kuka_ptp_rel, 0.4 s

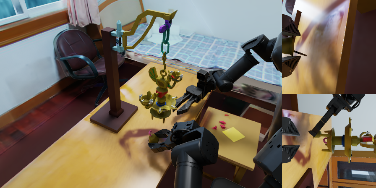R joints -61 -63 114 -84 -68 -48 40, 414 -130 83, 20 97 -16, 98 -21 0, 21. L joints -29 46 -60 -131 -90 -10 -75, 421 73 57, 74 -16 -65, -1 97 -25, 46. Camera 149 592 760, 43 -66 -61, -84 -55 0

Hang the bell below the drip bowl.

L: PTP_REL {A1 -1.95, A2 -6.35, A3 -8.64, A4 3.00, A5 -16.66, A6 -5.65, A7 -2.29}
L: GRIP(0.0)
